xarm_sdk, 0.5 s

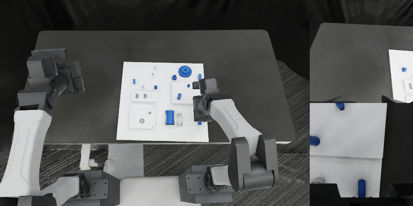R 248 -233 28, 26 0 -96, -2 -100 0, 27. L 339 249 225, 74 0 -67, 1 -100 1, 73. Camera -39 -22 909, 39 -2 -92, -5 -100 1
right.set_servo_cartesian([248.2, -233.4, 27.6, -179.9, -15.4, -1.3])
right.set_gripper_position(307)
left.set_servo_cartesian([339.3, 249.1, 224.7, 179.3, -47.8, 1.1])
left.set_gripper_position(844)

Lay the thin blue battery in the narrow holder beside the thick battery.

right.set_servo_cartesian([257.6, -233.0, 24.8, -179.8, -14.3, -1.3])
right.set_gripper_position(304)
left.set_servo_cartesian([339.2, 249.1, 224.5, 179.3, -47.7, 1.1])
